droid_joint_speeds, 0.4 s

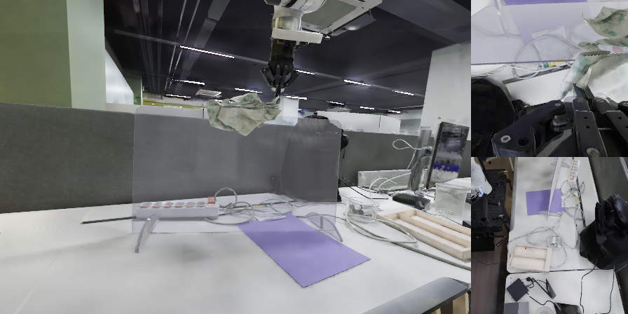R joints 1 2 -6 -101 -2 115 12, 622 -62 467, 18 -6 -98, 30 95 0, 4. Camera 53 327 330, 91 -40 -12, -39 -92 5

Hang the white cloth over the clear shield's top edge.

[-0.02, 0.31, -0.02, 0.42, 0.08, -0.40, -0.04, 0.99]
